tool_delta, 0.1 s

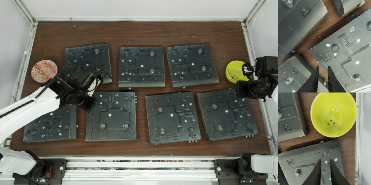R 428 780 306, 2 96 27, 100 0 -8, 19. L -205 787 266, 10 97 20, 84 3 -55, 19. Camera 861, 0 93 36, 100 0 0

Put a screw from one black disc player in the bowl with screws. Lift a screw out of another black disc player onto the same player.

R498501506500496499499 L510502503496502504499
